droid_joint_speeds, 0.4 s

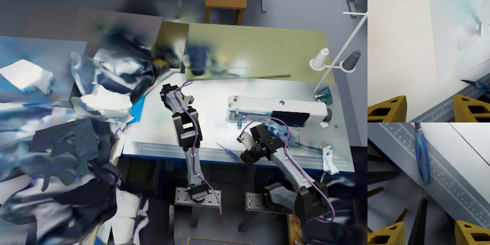R joints 26 61 42 -53 -7 -18, 187 -51 113, 22 24 -94, 71 -71 -1, 38. L joints 22 120 93 -74 32 30, 362 215 89, 5 -55 -83, -10 -83 54, 36. Camera -347 198 1369, 47 4 -88, 8 -100 0

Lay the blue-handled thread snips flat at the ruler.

done
